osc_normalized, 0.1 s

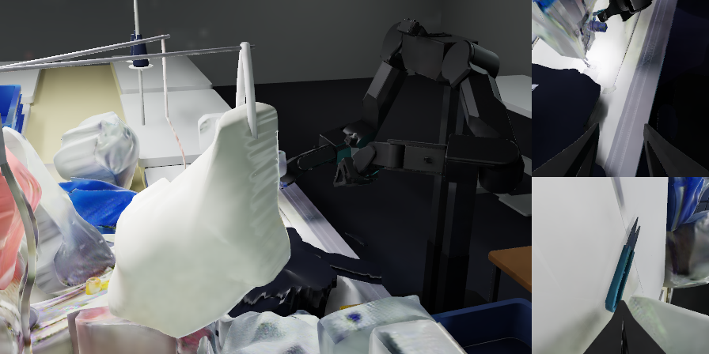R 559 -225 28, 74 -43 -52, 44 -28 85, 0. L 366 183 196, 33 -64 -70, -94 -27 -20, 44. Camera 1052 1840 859, -25 -91 -34, -96 27 0

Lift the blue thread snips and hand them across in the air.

[0.000, -0.003, 0.001, -0.009, 0.009, 0.011, 1.00, 0.000, 0.000, 0.000, 0.000, 0.000, 0.000, 0.10]
